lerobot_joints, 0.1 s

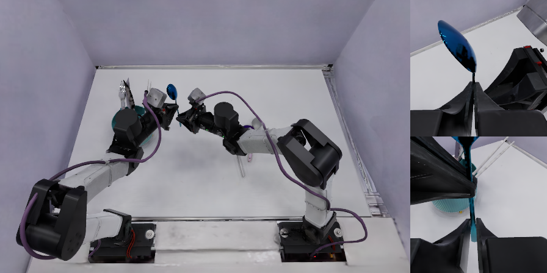R joints 44 116 64 47 -17 -2, 371 126 154, 47 88 -8, 88 -47 -1, 7. L joints -17 74 32 42 21 0, 370 136 219, 80 -61 -1, -61 -80 1, 3. Camera -110 43 857, 50 -1 -87, -1 -100 0
{"right_j1.pos": 44.5, "right_j2.pos": 115.9, "right_j3.pos": 64.2, "right_j4.pos": 47.4, "right_j5.pos": -17.4, "right_j6.pos": -1.6, "right_grip.pos": 8, "left_j1.pos": -16.6, "left_j2.pos": 74.3, "left_j3.pos": 31.5, "left_j4.pos": 42.1, "left_j5.pos": 20.9, "left_j6.pos": -0.1, "left_grip.pos": 3}

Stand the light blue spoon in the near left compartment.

{"right_j1.pos": 44.5, "right_j2.pos": 115.9, "right_j3.pos": 64.2, "right_j4.pos": 47.4, "right_j5.pos": -17.4, "right_j6.pos": -1.6, "right_grip.pos": 39, "left_j1.pos": -16.5, "left_j2.pos": 74.3, "left_j3.pos": 31.3, "left_j4.pos": 42.1, "left_j5.pos": 20.8, "left_j6.pos": 0.2, "left_grip.pos": 1}
